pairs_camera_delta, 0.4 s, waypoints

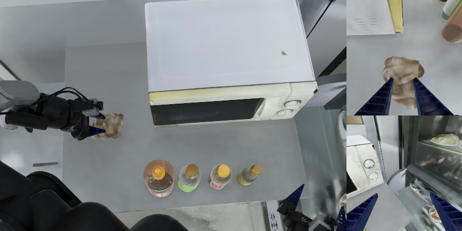R 371 207 860, 52 -70 49, 85 48 -21, 103. L -215 28 1071, 66 19 73, 8 94 -32, 39. Camera 1124, 0 -32 -95

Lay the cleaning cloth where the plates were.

L: position x=-19 y=-2 z=+2 rotation rx=-0.1 ry=-1.3 rz=-4.4 grip=-39
